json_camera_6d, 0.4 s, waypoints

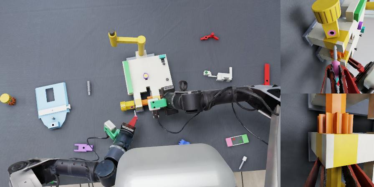R 89 24 993, -36 -2 93, -18 -98 -9, 18. L -19 102 939, 36 -65 67, 16 -67 -73, 10. Camera 1035, 0 -26 -97
{"right": {"position": [0.089, 0.024, 0.993], "rotation": [-0.916, 0.199, -0.347, -0.178, -0.980, -0.091], "gripper": 0.018}, "left": {"position": [-0.019, 0.102, 0.939], "rotation": [-0.919, -0.371, 0.133, 0.164, -0.667, -0.727], "gripper": 0.010}}

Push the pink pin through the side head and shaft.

{"right": {"position": [0.091, 0.022, 0.993], "rotation": [-0.920, 0.194, -0.341, -0.175, -0.981, -0.087], "gripper": 0.015}, "left": {"position": [-0.021, 0.103, 0.943], "rotation": [-0.922, -0.371, 0.115, 0.176, -0.663, -0.728], "gripper": 0.000}}
